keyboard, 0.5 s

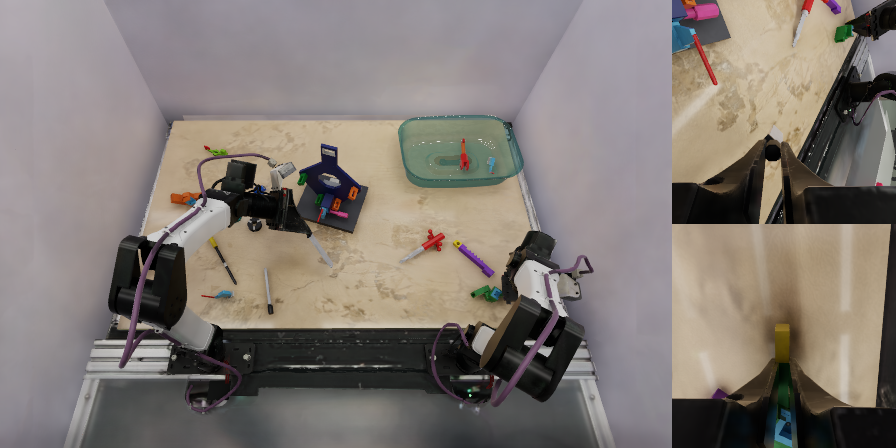R 453 932 308, 47 88 1, -11 7 -99, 10. L -74 815 441, 88 47 12, 47 -75 -46, 13. Camera 954, 0 87 48, 100 0 0

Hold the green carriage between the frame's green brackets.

R> r12 x10 L> x13
